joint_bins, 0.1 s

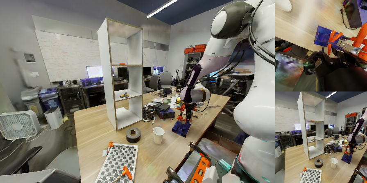R joints -31 17 -9 -146 -4 168 114, 363 -314 153, 5 -10 -99, 49 -86 11, 37. Camera 74 430 602, 78 -56 -28, -58 -81 -1

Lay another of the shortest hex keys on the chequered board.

128 128 128 127 128 128 128 118
